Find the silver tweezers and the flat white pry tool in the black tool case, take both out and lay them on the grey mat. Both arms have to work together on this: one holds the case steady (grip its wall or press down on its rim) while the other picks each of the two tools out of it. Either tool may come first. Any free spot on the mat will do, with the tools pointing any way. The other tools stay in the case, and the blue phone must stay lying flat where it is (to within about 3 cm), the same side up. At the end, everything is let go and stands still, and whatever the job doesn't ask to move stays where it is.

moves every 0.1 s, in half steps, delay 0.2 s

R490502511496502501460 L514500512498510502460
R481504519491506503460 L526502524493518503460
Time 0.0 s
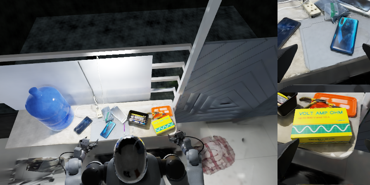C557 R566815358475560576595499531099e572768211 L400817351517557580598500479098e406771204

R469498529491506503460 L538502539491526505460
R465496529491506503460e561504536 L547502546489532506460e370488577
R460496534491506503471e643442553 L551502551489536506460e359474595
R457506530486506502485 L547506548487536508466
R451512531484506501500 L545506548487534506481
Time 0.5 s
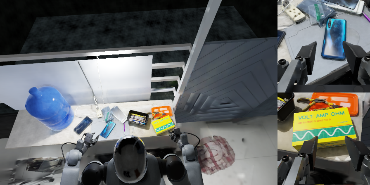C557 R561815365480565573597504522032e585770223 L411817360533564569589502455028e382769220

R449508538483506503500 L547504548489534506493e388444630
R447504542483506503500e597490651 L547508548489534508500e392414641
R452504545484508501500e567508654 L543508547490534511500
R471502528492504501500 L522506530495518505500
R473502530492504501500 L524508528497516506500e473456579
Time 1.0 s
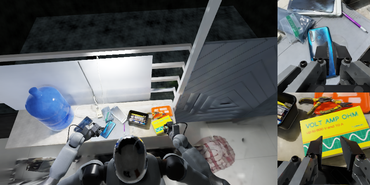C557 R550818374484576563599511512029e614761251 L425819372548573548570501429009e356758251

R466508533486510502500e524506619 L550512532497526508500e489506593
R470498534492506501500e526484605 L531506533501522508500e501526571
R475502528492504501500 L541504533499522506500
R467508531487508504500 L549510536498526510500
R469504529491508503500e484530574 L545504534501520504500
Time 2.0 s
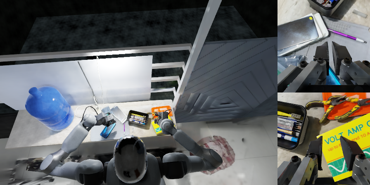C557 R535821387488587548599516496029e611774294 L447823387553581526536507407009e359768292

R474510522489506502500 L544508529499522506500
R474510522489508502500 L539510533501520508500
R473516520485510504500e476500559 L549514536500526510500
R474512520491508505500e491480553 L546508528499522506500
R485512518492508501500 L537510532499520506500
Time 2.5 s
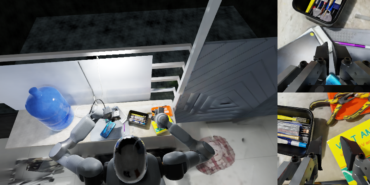C557 R529824391490591540598517487029e606778307 L458825394552584515516508402009e366769309

R482516511488508500500 L545514538498526510500
R482512513491506503500e492484539 L542510531499522508500
R486510510493504503500e505470535 L532508529501518506500
R496508510494504499500 L528512527499518506500e534474552
R493508507494504499500 L535508524499516506500e534470552
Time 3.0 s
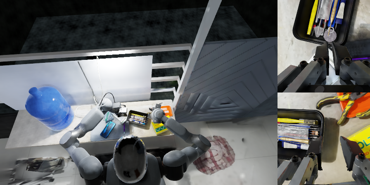C557 R523827395489594532596518479029e602775318 L470828402548588504492509401009e379768328

R489506506e502474525 L519508523501512506500
R493504505e515462523 L512506512499508504500
R501502504498502500500 L509506509499506504500
R497504504 L511504510500506502500
R495504505496504501500e505474521 L513502510500506502500e513476522
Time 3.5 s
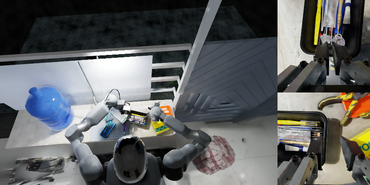C557 R521829396490595529595517476029e603769324 L476829406545589498481508402009e386764337

R493504503e506464523 L509504509500506502500e509472522
R503502507 L506502511501506504500
R500504502498502500500 L507504507
R497504504 L509502506500506502500
R495502503e505470519 L507502505
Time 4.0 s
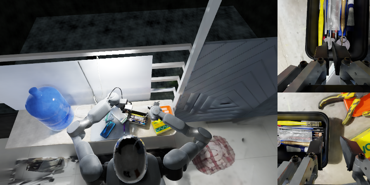C557 R520830397490596527595518474029e603765327 L479829408543590496477507403009e388760341

Re507468517 L503502505e502482511
R506500503 Le497484506
L493500503
L496500501
hold
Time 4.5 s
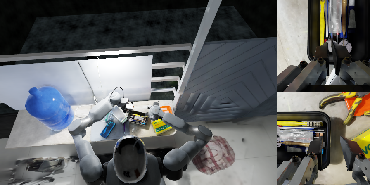C557 R519830397490596527595518473029e604762329 L481830408543590495474507404009e390758343

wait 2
R499514506 L504516503
R496528510 L510532502
R497526504 L509530497
R496524501498500500500e498488512 L509526495
R495522505e497484516 L510522502
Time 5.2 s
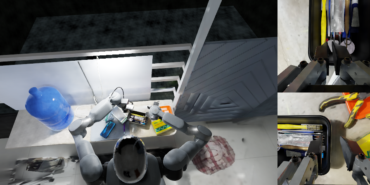C557 R519833398490596527595518473029e603762329 L481834409543590495474507404009e391759343

R501520506 L511526498
R501518504 L507522497e505498505
R497512504 L505516497e503494505
R496514501 L504512499
R496514501e496490512 L508510501
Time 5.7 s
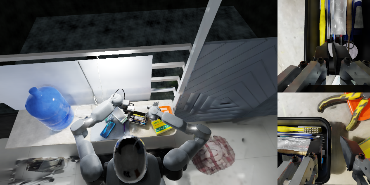C557 R519837400490596527594518472029e603761331 L483838409543590495474507404009e393761344

R496514499e498488512 L508512499
R500510502 L507514497
R502508502 L505512497
R500504502500500500471 L505508497
R498502502500500500471 L503506496
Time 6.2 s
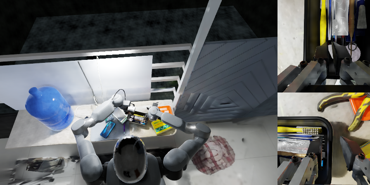C557 R519840400490596527594518472029e602760332 L484840409543590495474507404009e394761344

R496502499500500500483 L503504496
L502504498
L502504498
L502502498
hold
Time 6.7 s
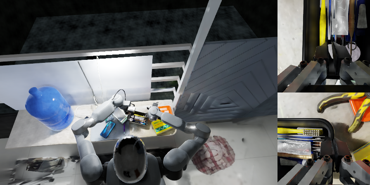C557 R518841401490596527594518472004e602760332 L484841409543590495474507404009e394761344

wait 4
L504510499
L509516497
L509516495
L507512497
L504508501
L504510501
L506512501
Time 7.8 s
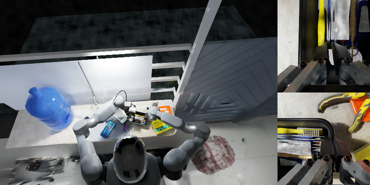C557 R518841401490596527594518472004e602760332 L486844408543590495474507404009e396763344

L506514499
L504508499
hold
hold
hold
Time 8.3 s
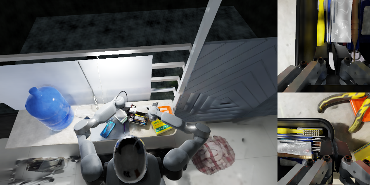C557 R518841401490596527594518472004e602760332 L488846408543590495474507404009e397764344

hold
L500500502500502500491
L500500502500502500491
hold
hold
hold
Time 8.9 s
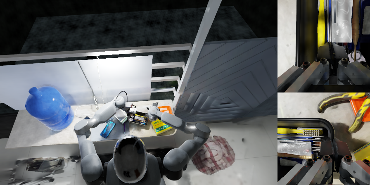C557 R518841401490596527594518472004e602760332 L488846408543590495473507404004e397763345

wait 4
L500494500
L500486500
L500474502
L497466504
L493450507
L489440506
L487440508
L487446506
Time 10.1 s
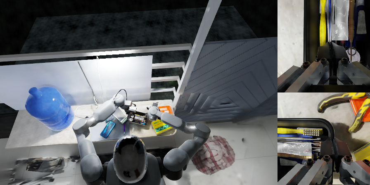C557 R518841401490596527594518472004e602760332 L486837409542591494473507404004e395760345

L493468503
L500486502
hold
hold
hold
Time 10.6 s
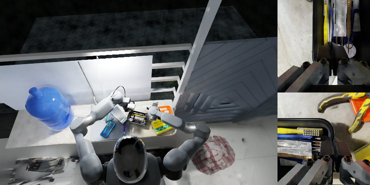C557 R518841401490596527594518472004e602760332 L484830410542590495473507404004e392756345

hold
L484500485498490498497
L469500469499478496497
L456502457499472496497
L460498445497472493497
L476496458499480494497
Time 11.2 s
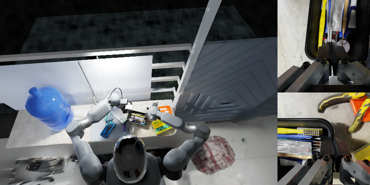C557 R518841401490596527594518472004e602760332 L477830405544590500488506401004e384758338

L474498459499480494497
L465498452499472494497
L466502460499478496497
L474498457499480494497
L463496456499472494497e445464441
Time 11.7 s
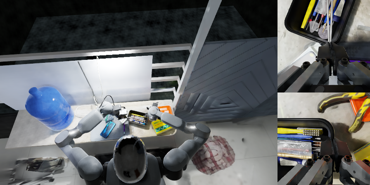C557 R518841401490596527594518472004e602760332 L468830394548587509511504401004e369760322

L464500460497478495497e450446458
L466498460498480498497
L461498455499470496497
L466504462498478500497
L473504463500480500497
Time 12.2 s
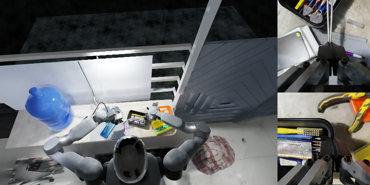C557 R518841401490596527594518472004e602760332 L457830385549585520537500407004e358752309

L465506464500468498497
L459514455498464502497
L469516453498464502497e483476455
L470514459500464502497
L468516458500464502497
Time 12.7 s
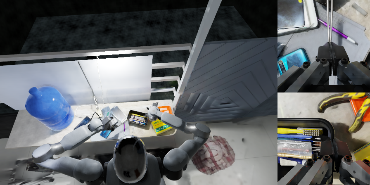C557 R518841401490596527594518472004e602760332 L449832377542585531560500420004e352744297

L470514457498464500497
L468512458498464500497
L473526465495466503497
L480536471493470505497
L493524481495484503497
